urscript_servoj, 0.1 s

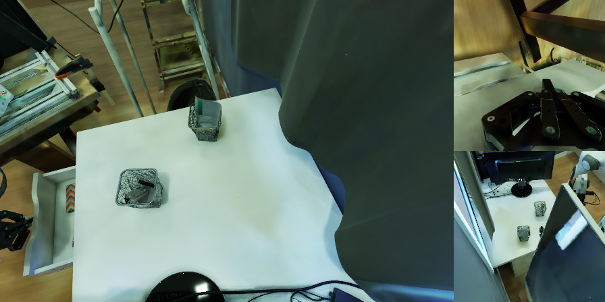R joints -5 54 -16 -125 44 136 -122, 294 -110 -86, -39 42 -82, -76 36 55, 0. Camera 801 272 628, -32 31 -89, 69 73 1
servoj([-0.0797, 0.9421, -0.2857, -2.1845, 0.7688, 2.3668, -2.1275])
rq_move(254)

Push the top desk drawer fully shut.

servoj([-0.0947, 0.9721, -0.2446, -2.1573, 0.8130, 2.3862, -2.1365])
rq_move(255)
